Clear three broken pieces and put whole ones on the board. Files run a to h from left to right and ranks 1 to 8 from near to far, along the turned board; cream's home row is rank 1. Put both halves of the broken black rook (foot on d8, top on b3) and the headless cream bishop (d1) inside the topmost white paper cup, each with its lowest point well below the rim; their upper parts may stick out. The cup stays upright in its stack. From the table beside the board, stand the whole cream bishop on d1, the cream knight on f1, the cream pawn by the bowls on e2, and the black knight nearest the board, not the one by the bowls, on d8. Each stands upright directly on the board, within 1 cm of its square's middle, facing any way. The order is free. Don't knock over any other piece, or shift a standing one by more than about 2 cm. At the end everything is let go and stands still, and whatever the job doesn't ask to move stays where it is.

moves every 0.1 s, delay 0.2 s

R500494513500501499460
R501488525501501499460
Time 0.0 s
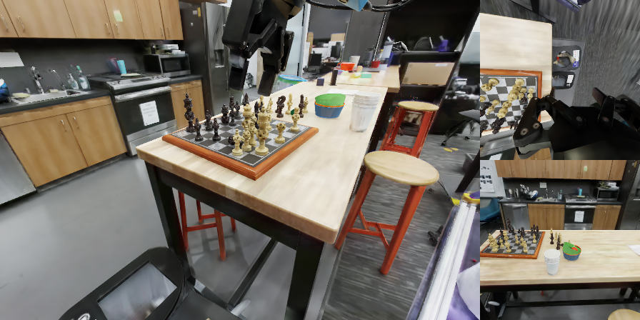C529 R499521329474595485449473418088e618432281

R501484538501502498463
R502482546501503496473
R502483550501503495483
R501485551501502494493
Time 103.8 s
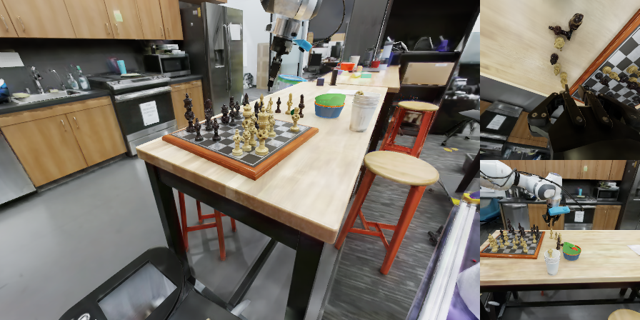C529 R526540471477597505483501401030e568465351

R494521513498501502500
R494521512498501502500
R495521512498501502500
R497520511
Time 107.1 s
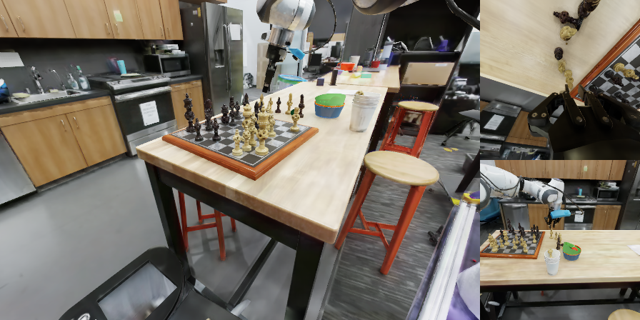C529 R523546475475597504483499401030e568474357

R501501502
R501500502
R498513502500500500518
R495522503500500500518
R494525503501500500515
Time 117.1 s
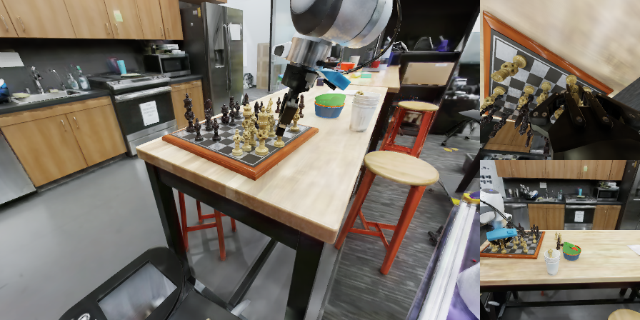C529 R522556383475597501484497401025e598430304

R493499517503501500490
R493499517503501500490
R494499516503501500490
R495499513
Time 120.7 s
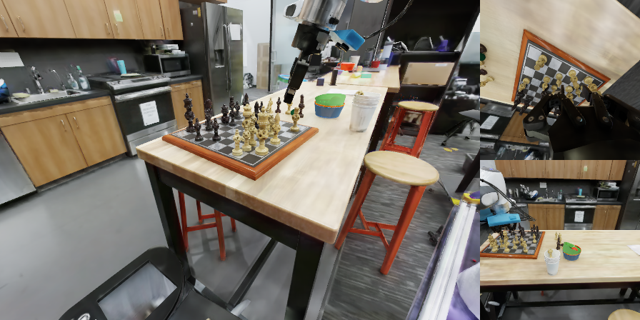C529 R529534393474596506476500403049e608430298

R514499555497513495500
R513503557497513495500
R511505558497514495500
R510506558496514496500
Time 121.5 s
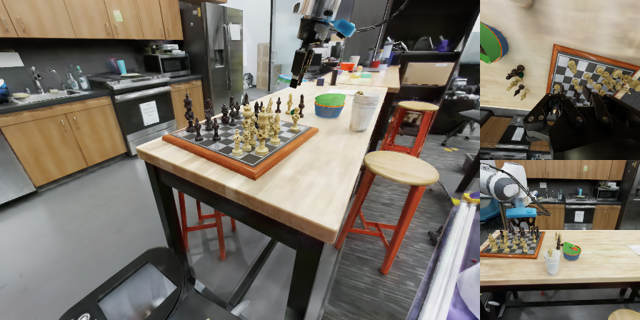C529 R540532420483598510451500413049e596431309

R504511558496515498500
R504513558496515498500
R504514558496515498500
R504515558496514498500
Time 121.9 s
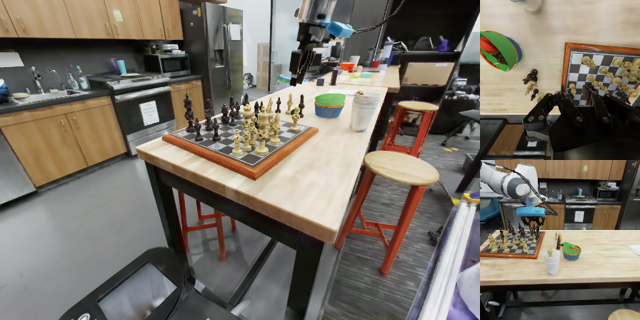C529 R544533434487599510438500422049e588435318

R503516559496514498500
R503517559496513498500
R502518559497513498500
R501519559497512498500
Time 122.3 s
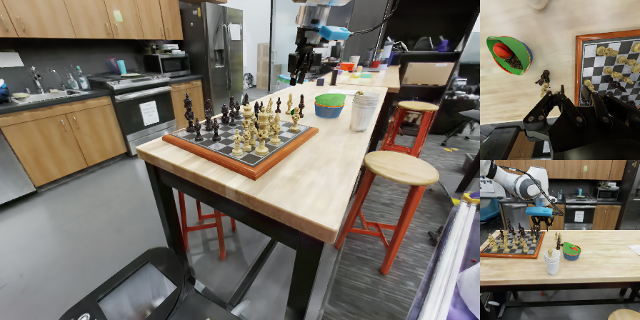C529 R548535448490599510427499432049e581441328

R500519555497511498500
R497517545497508499500
R496517539498506500500
R494516534498505500500
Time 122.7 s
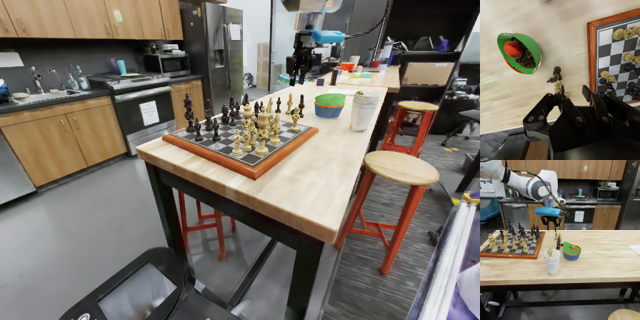C529 R551538461494599509419501442049e576448338

R494516530498504501500
R493515527498503501500
R493514523498502501500
R492513519
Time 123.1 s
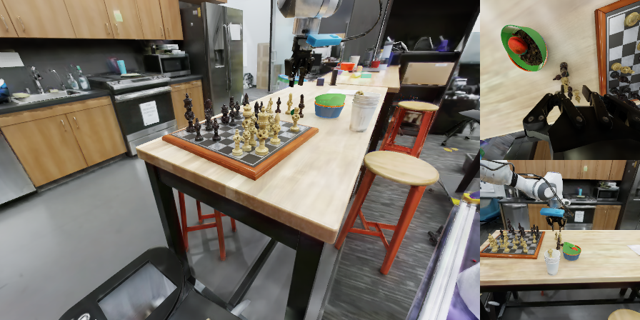C529 R553540468496600509415501447049e574454344

R490513516498501502500
R490514515
R490515514498501502500
R491516514
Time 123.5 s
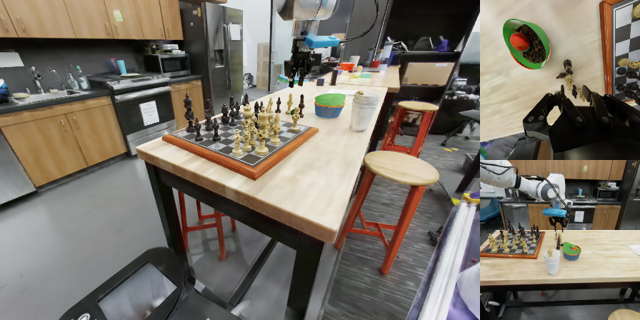C529 R553541471497600509414502449049e573458347

R490515512
R489513510
R489512508498500503500
R488510506498499503500
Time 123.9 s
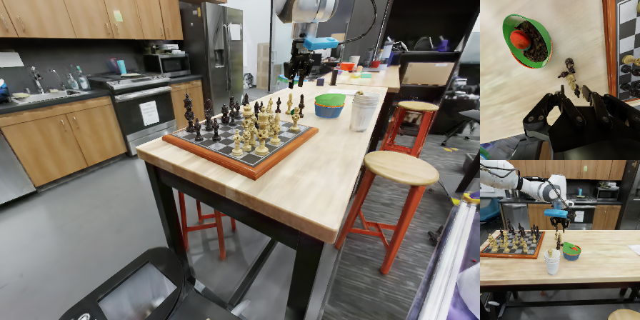C529 R554543474498600509414503450049e573460349

R488510505498499503500
R489510505498499503500
R491509505
R494507505
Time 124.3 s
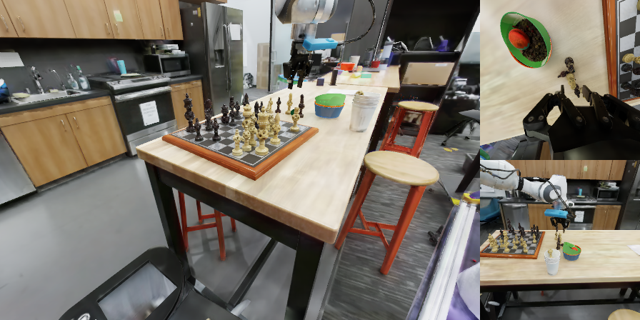C529 R553544474497600507413501451049e572462351

R496503503
R498500501
R500497500
R501497499
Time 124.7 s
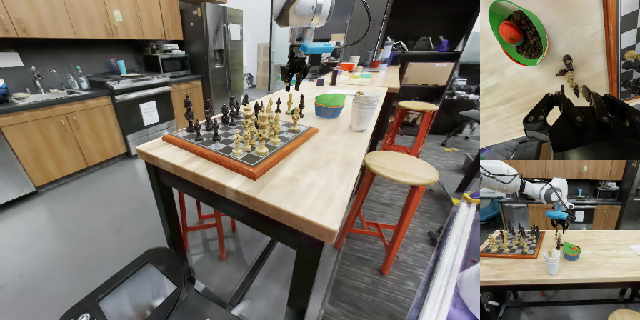C529 R551546475496600507413500450049e572464352

R501498498
R500499498
R500500497
R500500497
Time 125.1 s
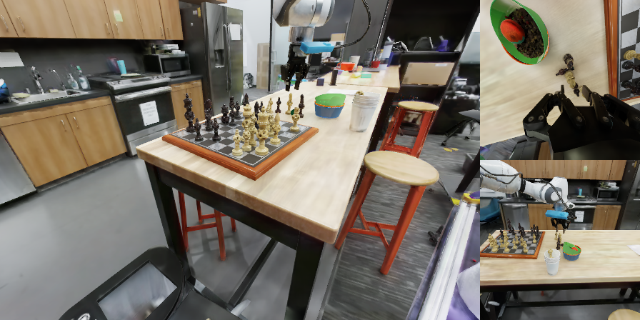C529 R551546476495600507414500449049e572464353

R500500497
R500500497
R500500497
R500500498
R500500498
R501499498
R501499498
R500499498
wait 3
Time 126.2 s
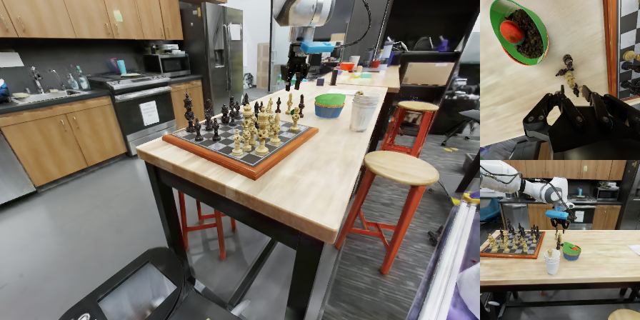C529 R551546475495600506414499450049e572464352

hold
hold
R499513501
R499523502
R499525503
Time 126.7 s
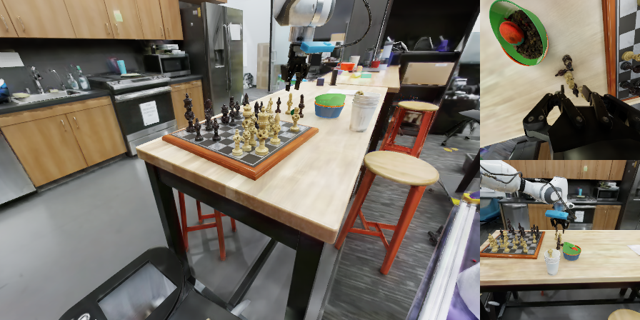C529 R551546475495600506414499450049e572464352

R499527506
R499525508
R499524509
R499520510
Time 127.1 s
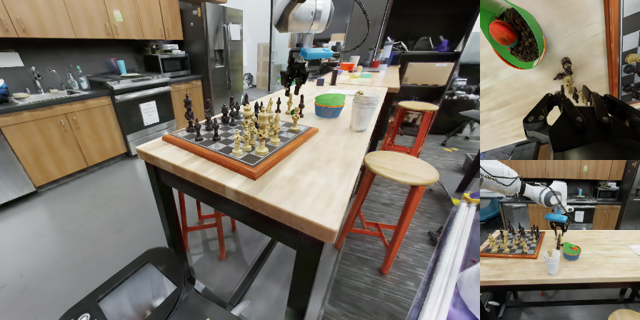C529 R551552473495600505414498449049e572465353

R499518510
R499515510
R499515510
R499515510
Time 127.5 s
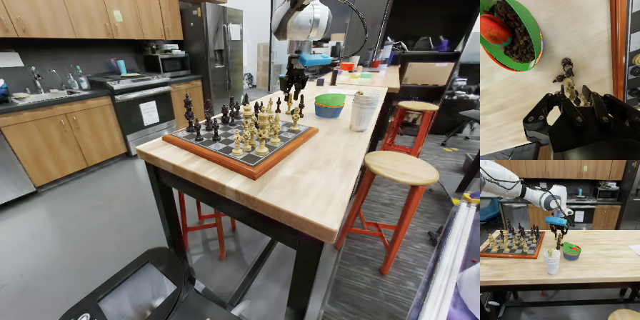C529 R550557473496600505414499449049e571466353

R500515510
R500513510
R500510510
R500507510
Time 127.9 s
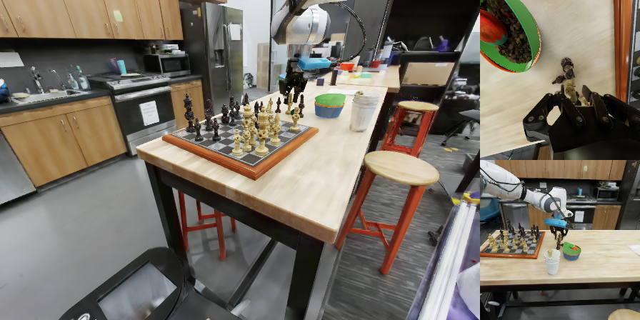C529 R550559474496600505414499449049e571467354

R500506510
R500505510
R500505510
R501505508
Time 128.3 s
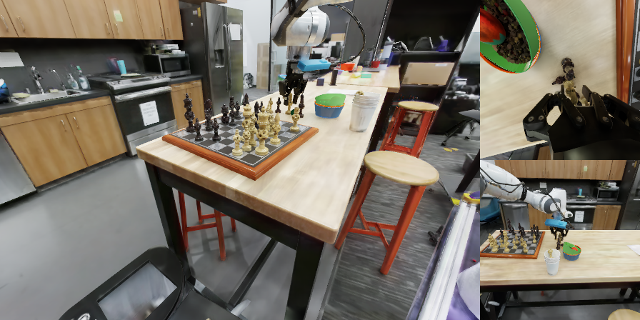C529 R550560474496600505414499449049e570468354

R501503507
R500501506
R499499504
R499499503
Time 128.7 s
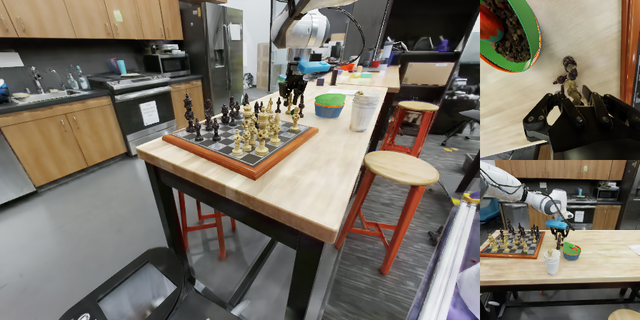C529 R551562475495600507414499450049e570468355

hold
hold
hold
hold
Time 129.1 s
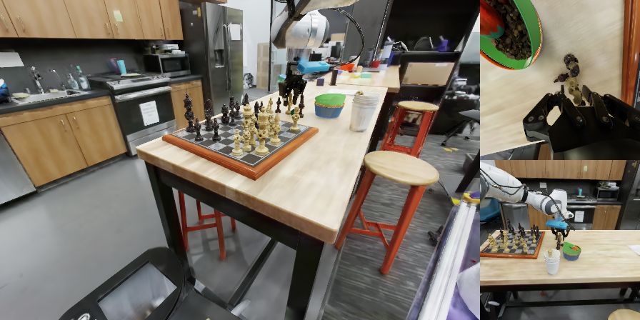C529 R550561476495600507414500449049e570469355

R500500498
R500499498
R500499498
R500499498
R500499498
R500499498
R500499498
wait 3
R500499499500500500460
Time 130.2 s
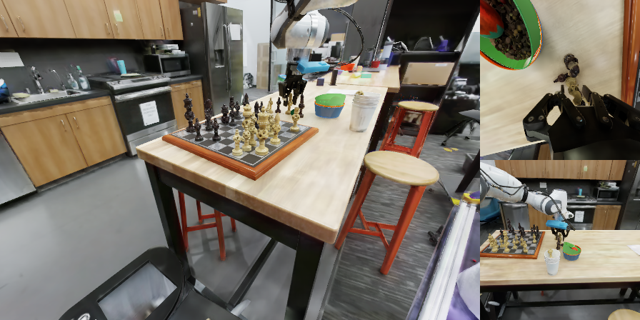C529 R550561476495600507414499449049e570469355

R500499499500500500460
R500500499500500500460
R500500499500500500464
R500500499500500500475
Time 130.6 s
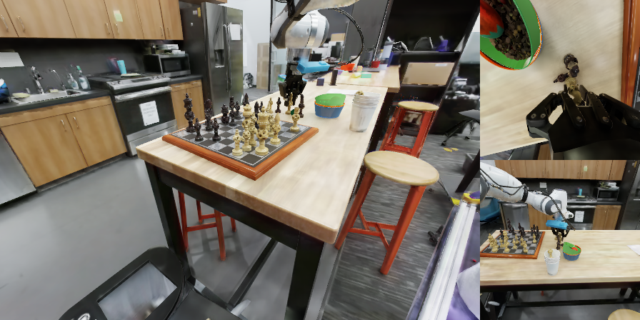C529 R550561476495600507414499449025e570469355

R500500499500500500475
R500500499500500500475
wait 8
R501488498
R501477498
R502464496
R504455496
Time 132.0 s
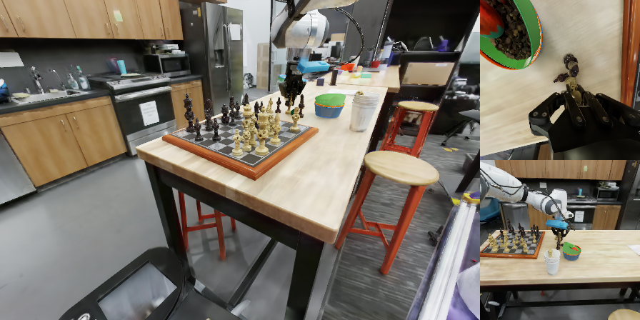C529 R550560476495600507414499449025e571468355

R506451496
R508450496500500497490
R507457491500502496490
R505463485500504496490
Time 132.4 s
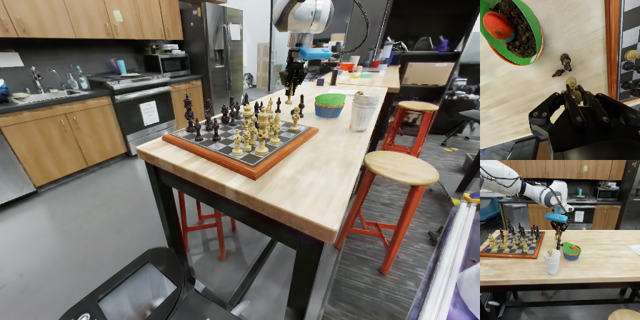C529 R549546474492599507414496449025e573463352

R502471475500506496490
R499477465500507496490
R498481456500508496490
R498484451500509496490
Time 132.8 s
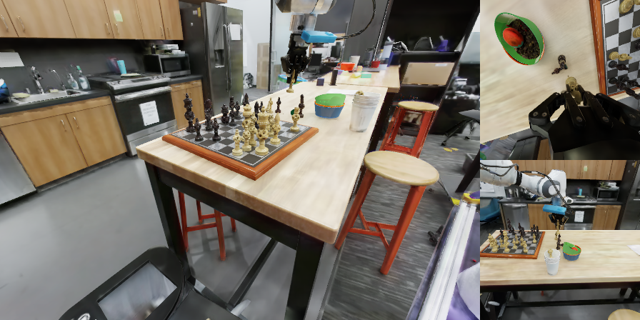C529 R548536470492599507413497451025e574457346

R498486450501510497490
R498488451502511497490
R498490451502511498490
R498492451503511498490
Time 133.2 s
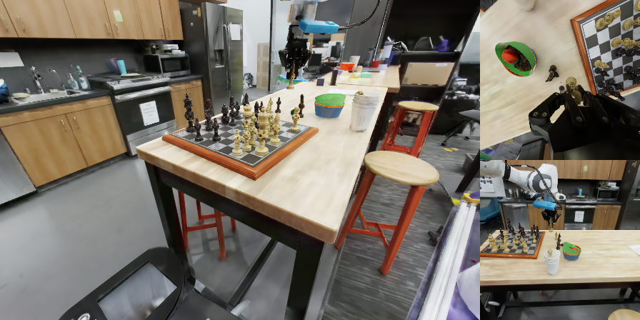C529 R545531456495600505409498458025e575448336

R498493451503511499490
R498494451503511499490
R498495451503511499490
R498496452503512499490
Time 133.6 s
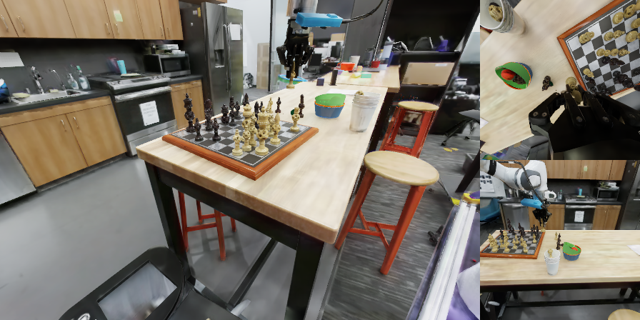C529 R541528442496600505406498467025e580440325

R497497453503512499490
R496498454503511500490
R495499455503511500490
R494500455504511500490
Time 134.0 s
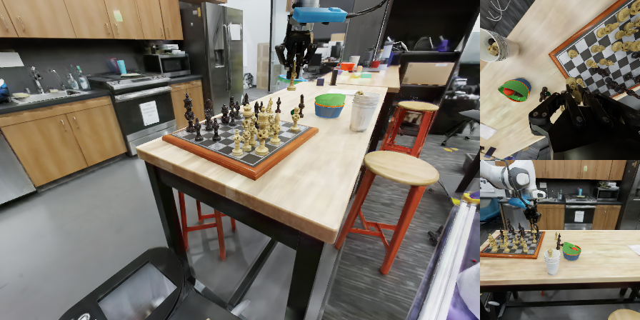C529 R539527428498600505403499476025e587434316

R494503455504511500490
R493504455504511501490
R493509457504510501490
R494513460504510501490
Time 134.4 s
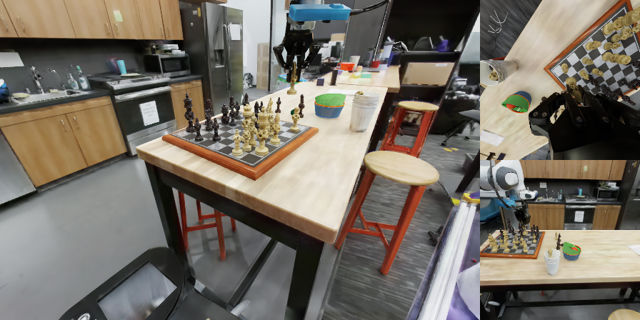C529 R536528413499600505401500486025e595431309

R496517471503508501490
R498520481503507500490
R501528494503507500490
R502536503504508500490
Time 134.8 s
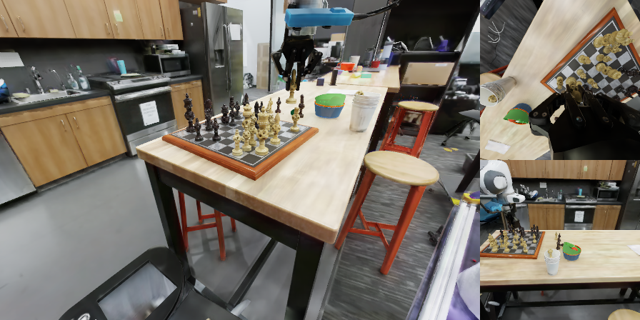C529 R533533401499600505400500493025e599430304

R502540508504506500490
R502540512503505499490
R503536514503503499490
R503530515502503499490
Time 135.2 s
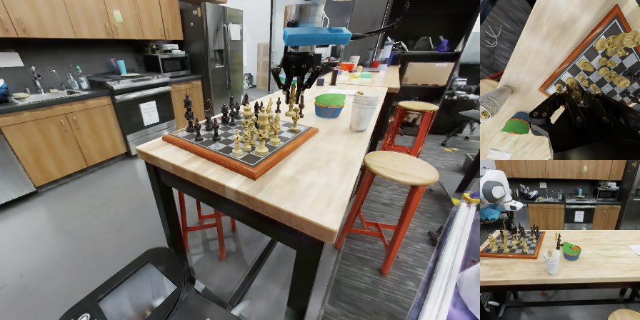C529 R533543399499600506400499496025e598430305

R502524515502503500490
R502520514502503501490
R501516513502503501490
R502512512502503501490
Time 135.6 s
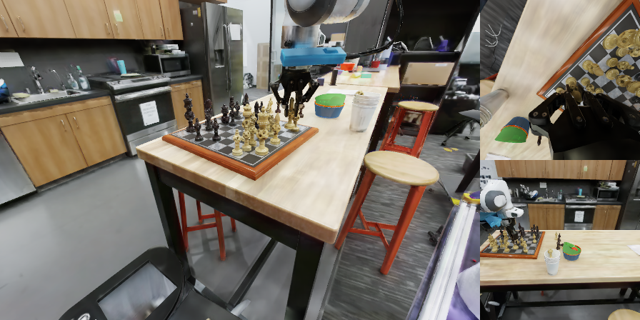C529 R533551400501600507400501497025e594431308

R502511512501503501490
R502511512501503502490
R502512512501502502490
R502512512
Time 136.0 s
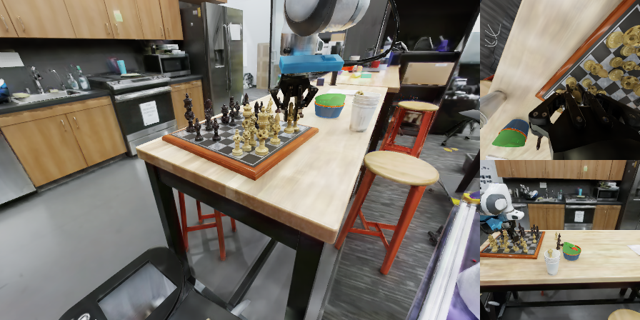C529 R533553400501600507400501498025e592431309

R502510512
R502507512
R502505512
R502503512
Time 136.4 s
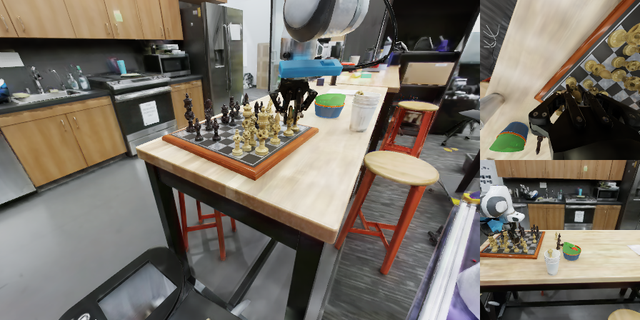C529 R533556401500600507400501498025e591432310

R502502512
R502502510
R501502507
R499501504
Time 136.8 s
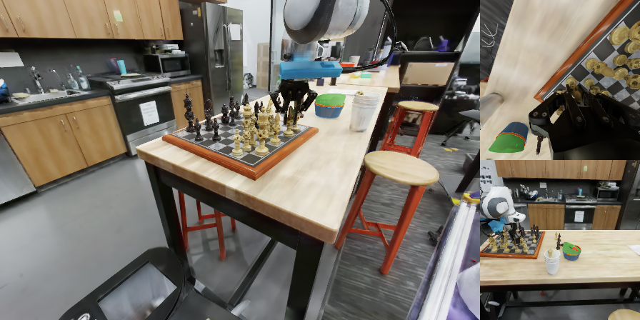C529 R534556402499600508400499499025e590432310

R498500503
R499500502
R499500501
hold
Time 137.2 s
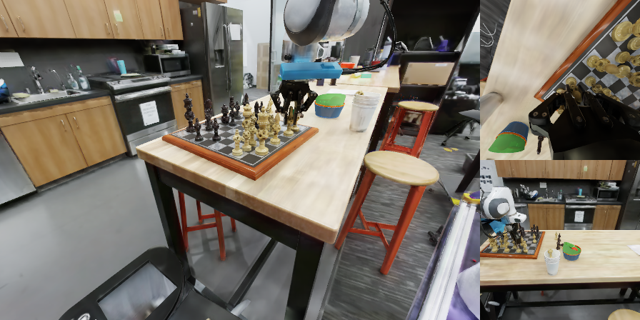C529 R534557403499600508400499499025e590432311

hold
R500499499500500499514
R500499499500500499512
R500499499500500499512
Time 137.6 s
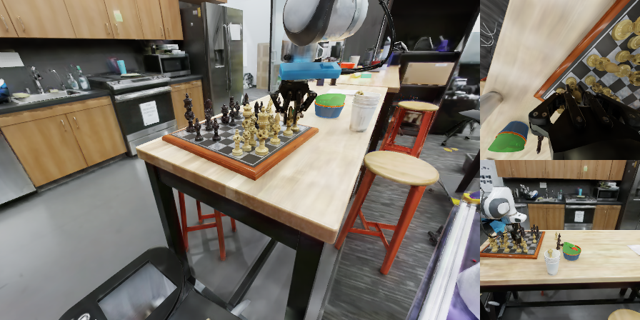C529 R534557404499600508400499499025e590432311

R500499499500500499506
hold
hold
hold
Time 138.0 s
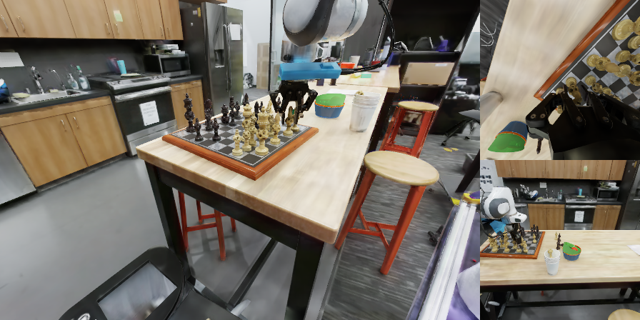C529 R533556404499600508400499499037e589432311

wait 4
R501489498
R501479497
R500467496
R500459494
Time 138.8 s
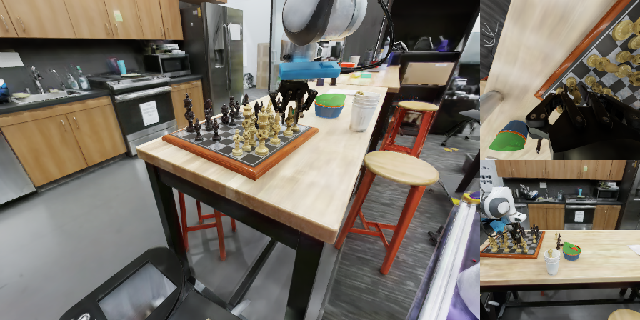C529 R534555404501600508400501499037e590432310

R500454493
R500453492
R500454492499505502500
R500456494498509502500
